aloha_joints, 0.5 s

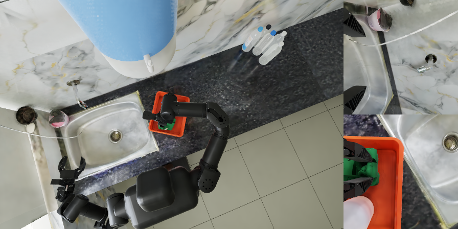R joints -111 -42 102 -109 -125 77 -25, 382 -133 85, 8 10 -99, 86 -51 2, 32. L joints 18 19 59 -139 23 52 -61, 365 435 169, 89 -38 -26, -39 -92 0, 94. Camera 209 -124 1290, 16 -7 -99, -36 -93 1
[0.321, 0.325, 1.035, -2.417, 0.401, 0.908, -1.070, 1.00, -1.935, -0.740, 1.780, -1.903, -2.189, 1.347, -0.428, 0.34]

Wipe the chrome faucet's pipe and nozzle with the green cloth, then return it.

[0.321, 0.325, 1.035, -2.417, 0.401, 0.908, -1.070, 1.00, -1.917, -0.726, 1.798, -1.859, -2.228, 1.357, -0.460, 0.00]
